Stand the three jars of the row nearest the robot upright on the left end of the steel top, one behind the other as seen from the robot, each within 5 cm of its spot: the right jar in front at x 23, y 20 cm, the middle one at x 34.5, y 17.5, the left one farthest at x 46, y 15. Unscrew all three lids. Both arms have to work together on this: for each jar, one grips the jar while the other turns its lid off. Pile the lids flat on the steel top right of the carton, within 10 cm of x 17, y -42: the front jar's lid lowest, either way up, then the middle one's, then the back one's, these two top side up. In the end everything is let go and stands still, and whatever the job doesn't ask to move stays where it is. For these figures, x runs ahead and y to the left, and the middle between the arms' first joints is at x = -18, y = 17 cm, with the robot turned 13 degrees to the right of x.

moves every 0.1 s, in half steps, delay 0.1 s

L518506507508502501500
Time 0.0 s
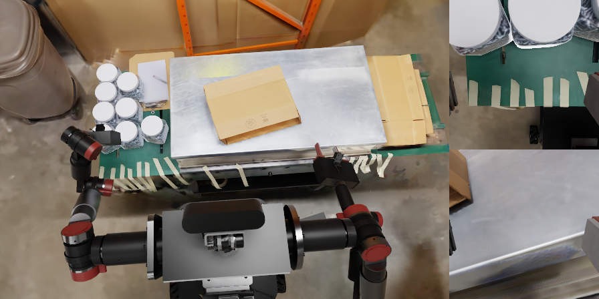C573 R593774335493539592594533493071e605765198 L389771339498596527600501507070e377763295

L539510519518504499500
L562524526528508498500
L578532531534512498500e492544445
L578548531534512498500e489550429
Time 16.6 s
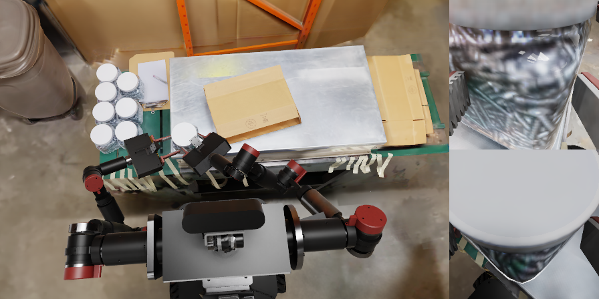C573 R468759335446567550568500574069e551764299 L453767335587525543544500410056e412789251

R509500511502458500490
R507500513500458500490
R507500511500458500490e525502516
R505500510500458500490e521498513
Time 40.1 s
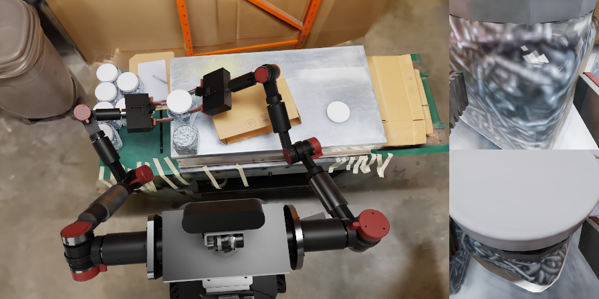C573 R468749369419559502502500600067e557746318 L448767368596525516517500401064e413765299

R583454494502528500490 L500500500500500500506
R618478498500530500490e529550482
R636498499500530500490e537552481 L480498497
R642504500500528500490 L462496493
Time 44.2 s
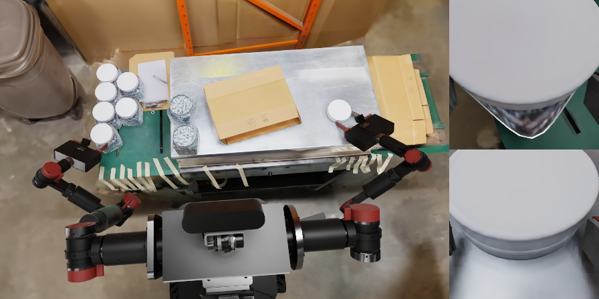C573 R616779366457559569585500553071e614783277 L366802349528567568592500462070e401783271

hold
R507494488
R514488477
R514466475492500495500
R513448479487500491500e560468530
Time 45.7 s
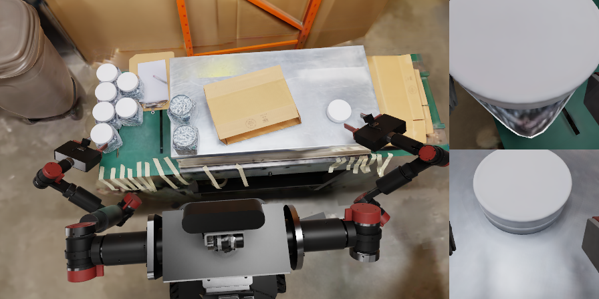C573 R620769359460567563585500553071e625776282 L366801349527567569593500464070e402784271

L504502506
L504500506
L502500502
hold
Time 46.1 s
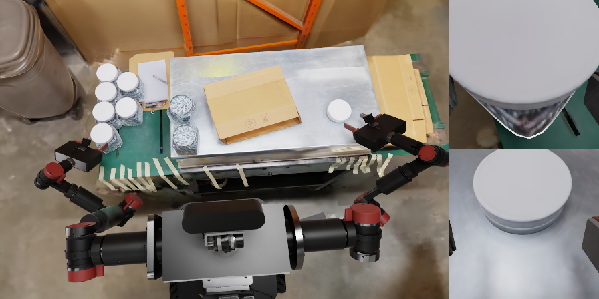C573 R620769359460567563585500553071e625776282 L366802349526567569594500465070e403784271

hold
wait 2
L500500500500500500480
L500500500500500500480
L500500500500500500482
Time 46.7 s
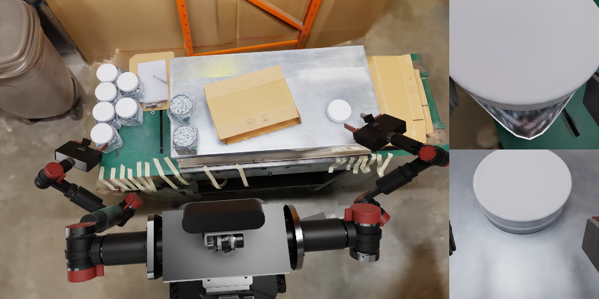C573 R620769359460567563585500553071e625776282 L366802349526567569594500465069e403784271

L500500500500500500482
L500500500500500500482
L500496500
L500492500
L500492500498500500490
L500494500496500502490
L500492498492500503490
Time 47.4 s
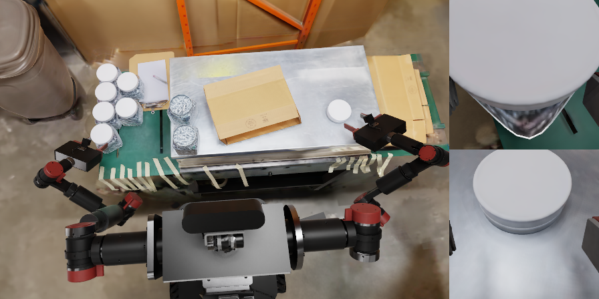C573 R620768359460567563585500553071e625776282 L366801349526569568594499465069e402783272

L500488498490500505490
L500486498485500507490
L500484496483500507490
L500482496481500507490
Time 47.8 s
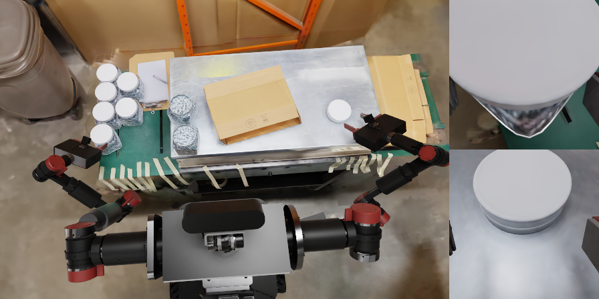C573 R620768359460567563585500553071e625776282 L366799347523577559594499465069e400781276

L500484496479500509490
L498484496479500511490
L498484496479500509490
L500486496479500509490
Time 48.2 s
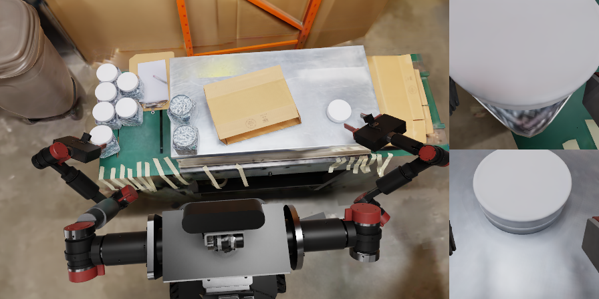C573 R620768359460567563585500553071e625776282 L367796346518586547594499465069e396778281

L500486498481500509490
L500488498485502507490
L498490498488502505490
L498488500492500503490
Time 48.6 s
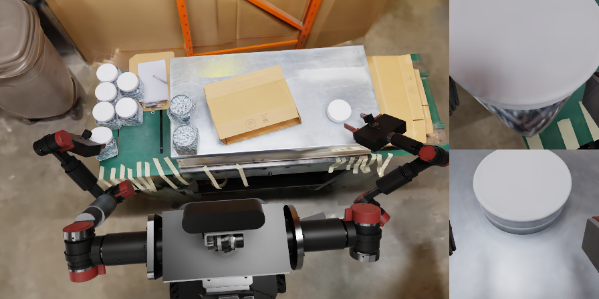C573 R620768359460567563585500553071e625776282 L367794345514593535594500465068e393775286

L500486500
L500484500
L500484502
L500490502
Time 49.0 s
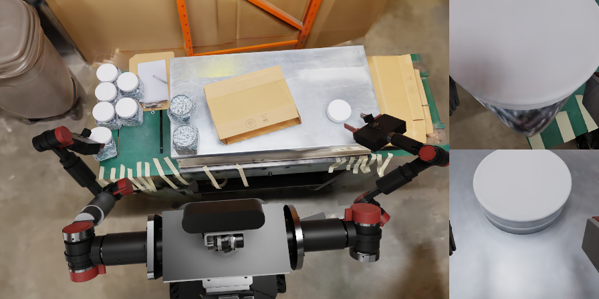C573 R620768359460567563585500553071e625776282 L367792345513594533594499465068e392773289

L498496502
hold
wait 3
L500490500
L500480500
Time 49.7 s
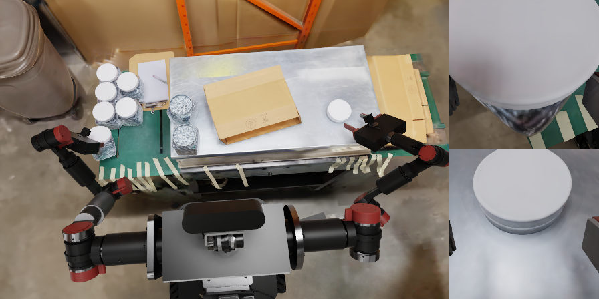C573 R620768359460567563585500553071e625776282 L367791345513594533594500465068e392772290

L505462508
L511446517
L524428534
L535420545
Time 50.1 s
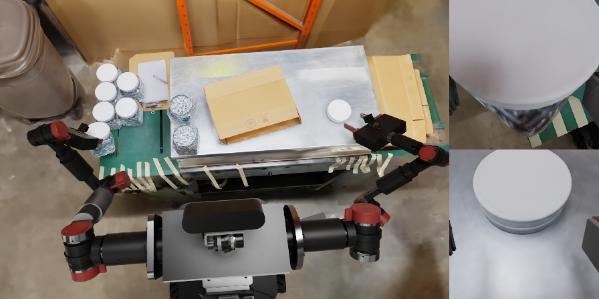C573 R620768359460567563585500553071e625776282 L369780348512594533594500466068e392765298

L550410560500504500490
L558408566
L573406577500510500490
L583410582502516500490e518416551
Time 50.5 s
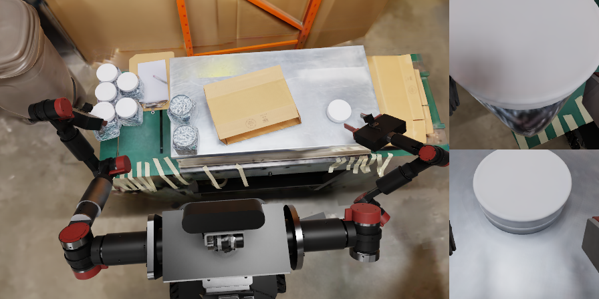C573 R620768359460567563585500553071e625776282 L381761362514594531592499462068e395750310

L594422583502522500490e521422542
L601436579500526502490
L611454576502528500490
L615468572502530498490
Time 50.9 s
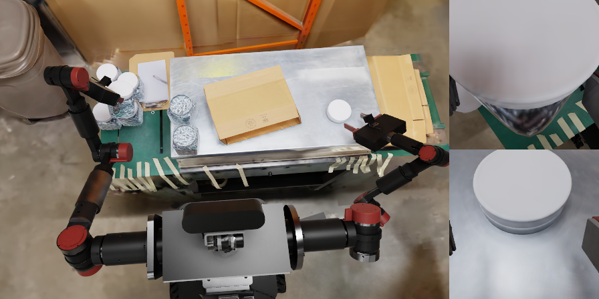C573 R620768359460567563585500553071e625776282 L403748380519594529584500446068e401735318

L620486562502532498490
L621494554504532498490e525458512
R495480510502502500500 L617498544504532498490e523460510
R493460520504506502500 L614498538504532496490
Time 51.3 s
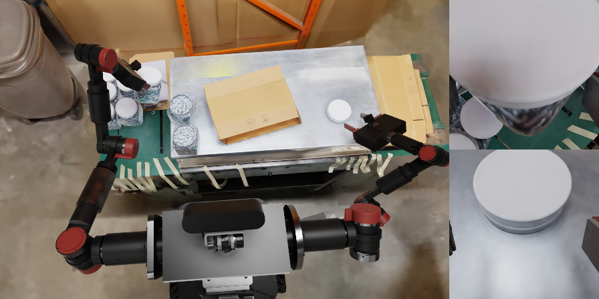C573 R620768359461567563585500553071e625776284 L425747391526593525571499430068e408726321

R490428535508510505500 L604500529502528496490
R487406549510514505500 L597502523502526496490
R457410547510512505500 L577510515502520498490
R425420543510508505500 L563518510502516500490
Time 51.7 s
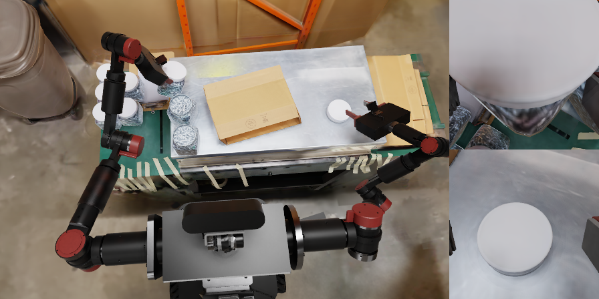C573 R615750369465561571590501544071e623770296 L448749397534592521554499416068e414717322

R394452529508500501500 L544522507500512500490
R373482513504494500500 L528520504500508498490
R369496507500492502500e444506520 L510512501e490516501
R367494507502492500500e445504518 L500508498502500496490
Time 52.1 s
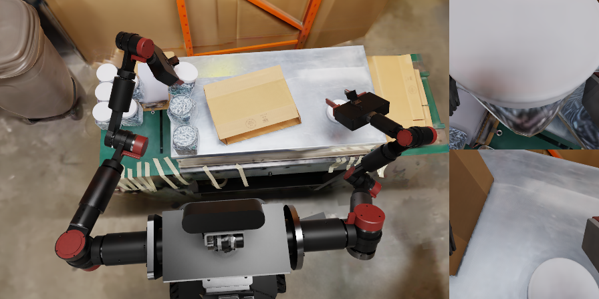C573 R593744373463559572589501545071e613768305 L454752398535592519549499413068e417716322

R369496507502492498500 L490508493505500490490
R367496507502492500500 L487512491507500488490
R367494507502494502500 L485514491509500485490
R367496507502494500500 L483516491509500481490
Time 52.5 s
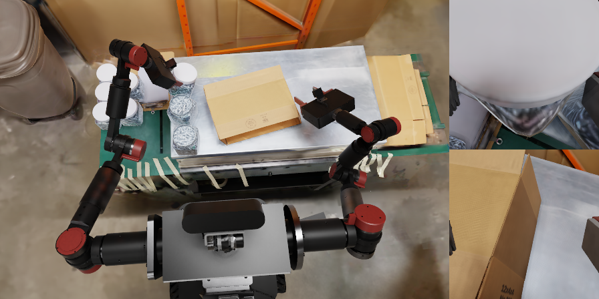C573 R562743374459558570586500550071e597768309 L452754397543587524549500413068e413728320

R367496507500492500500 L481518489509500481490
R367496507500492500500 L481520489509500481490
R365494507502492500500 L483520489510500479490
R367494505502492500500 L485518491510500479490
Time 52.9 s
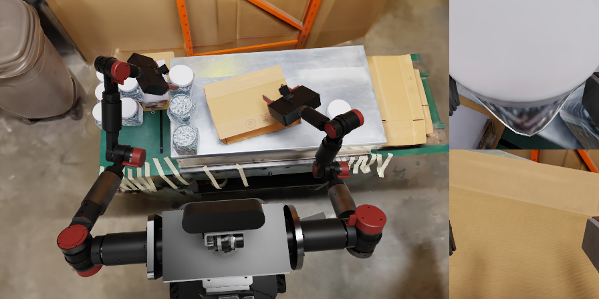C573 R537743376456558569584500554071e584767311 L448756395554578530549500413068e410740317

R367494505502494500500 L488516493509500483490
R369498505500494500500 L492516493507500486490
R377496506500494502500 L494512494505500490490
R387494504502494502500 L496508496502500494490
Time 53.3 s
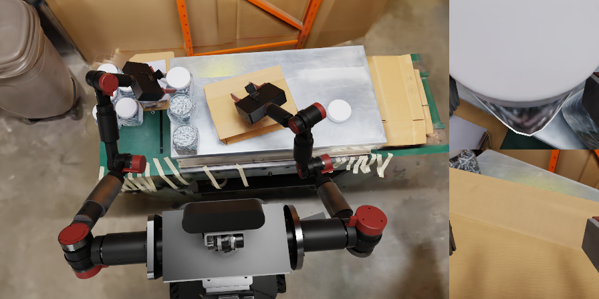C573 R507742378452557567581500558071e568763310 L446759393564569535548500413068e408749312

R418494502 L498508498
R446496502500496500500e457490487 L500508498
R476498502e473496488 L500506500
R492500497 L500504500
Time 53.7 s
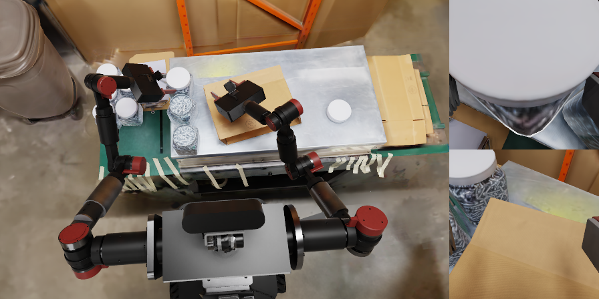C573 R494741378450556566580500560071e559760309 L446759393565567536549500413068e408751311

hold
hold
hold
L500502498500500500514
hold
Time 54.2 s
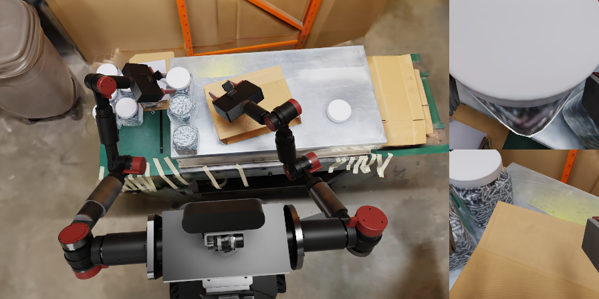C573 R493740378450556566580500560071e558760309 L446759393565567536549500413068e408751311

hold
hold
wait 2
L484500493502502496500
L469498484503502492500
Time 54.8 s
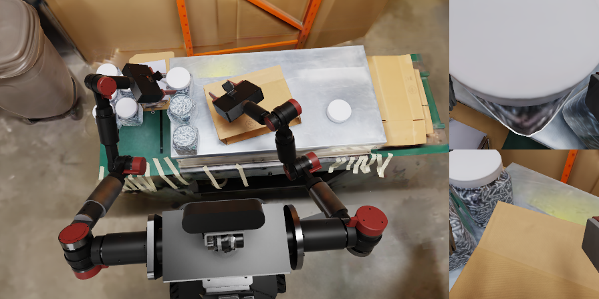C573 R493740378450556566580500560071e558760309 L445760393566566536548500412072e407753310

L472508492512508475500
L484518501521516457500
R482504505500504500500e475500484 L488524501519516451500
R463510509500506500500e463498477 L488524503519514451500
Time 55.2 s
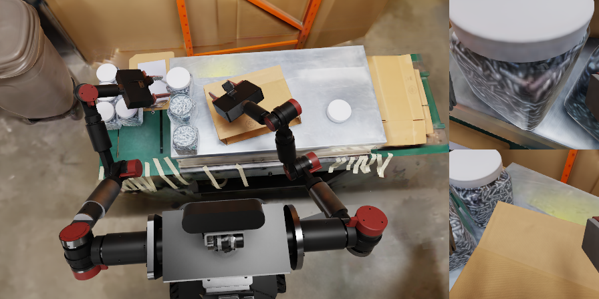C573 R493741380452556567581500558071e556760308 L440762392584542535539500408072e402758306

R437518512500508500500 L504520506512510467500
R419522514500510500500 L517518509505506482500
R413522516502512498500 L525514512503502492500
R411522518502512500500 L529514512
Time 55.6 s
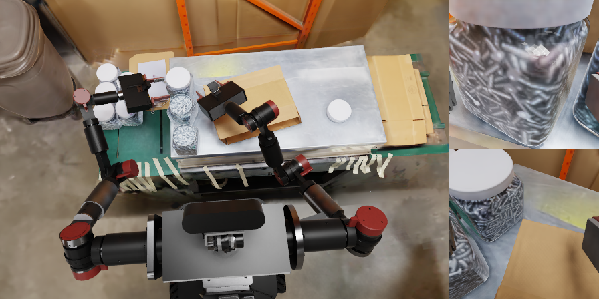C573 R477746383457556570585500552071e548757303 L443767394591525533534499406072e400759304

R411524516500512500500 L518508505
R413526516500512500500e445458480 L504502500
R443532512502506498500e467480482
R476546506
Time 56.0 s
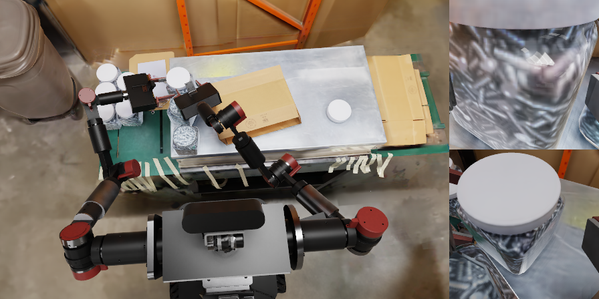C573 R462751386462556574589500546071e539751301 L445767394591524533534499406072e402759305

R489534511
R491524513
R495512510
R500504502
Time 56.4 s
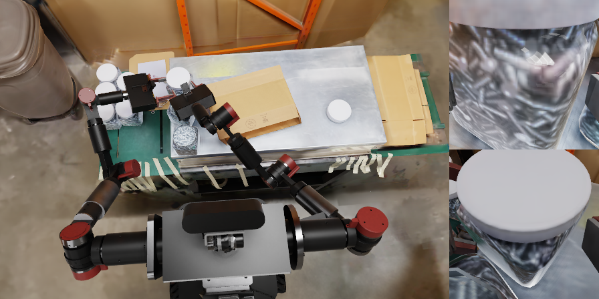C573 R459756388462555574589500546071e538751300 L445767394591524533534499406072e402759305

hold
hold
R500508502
R502516506500502500500
R499512508
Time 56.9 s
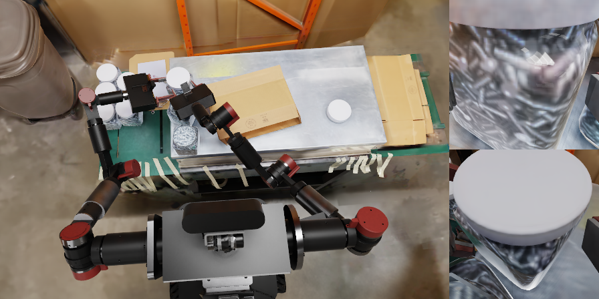C573 R458757389462555575589501545071e538751300 L445767394591524533534499406072e402759305

R498504506
R498504506
R497504508
R498502506
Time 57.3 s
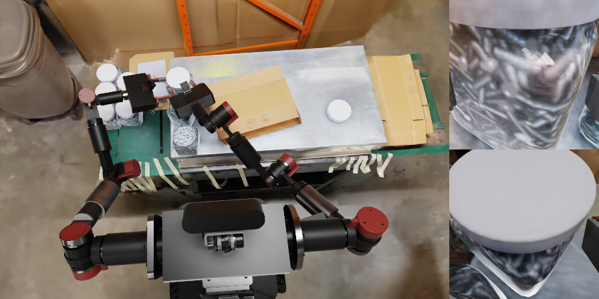C573 R458758390463555575589500545071e538751300 L445767394591524533534499406072e402759305

R498500504
R498500502500500500479 L500500500500500502483
R500500500500500500479 L500500500500500502483
R500502500500500500481 L502500500500500500491
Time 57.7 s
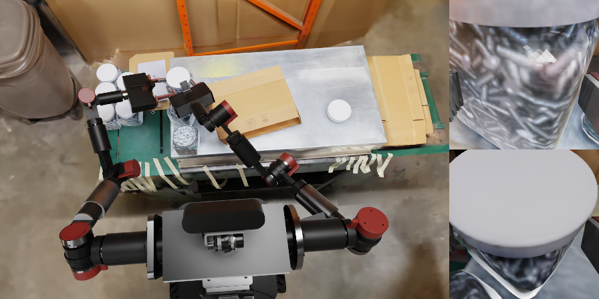C573 R458758391463555575590499545070e538750301 L445767394591525533534500406059e401759305

R500502500500500500481 L502500500500500500495
R500500500500500500481
hold
R500500500500494500490 L500500500500500500506
R502500500500490500490
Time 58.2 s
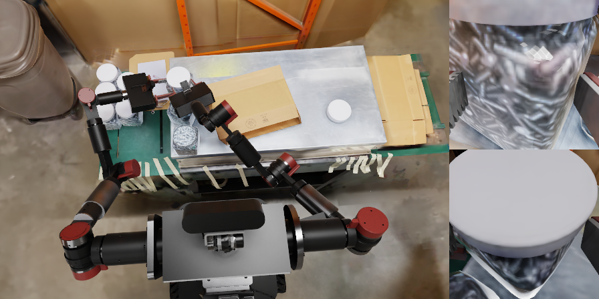C573 R458758391463555575589499545070e539750301 L445768394591525533534500406059e401759305

R506502500498482500490
R508502503500476500490
R510502505500470500490
R512502507500466500490
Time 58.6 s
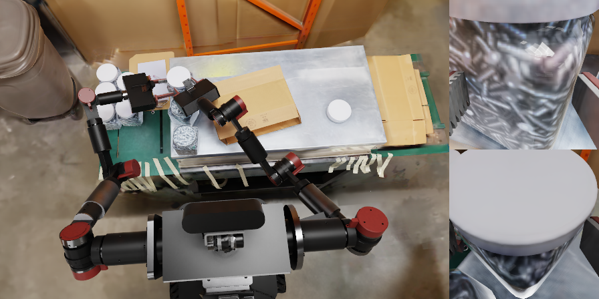C573 R460758392450555567580500560068e544753304 L445768394591525533534500406056e401759305

R511502509500464500490
R511502509500462498490e523496522
R511502511500464498490e518488523
R509500509500464500490
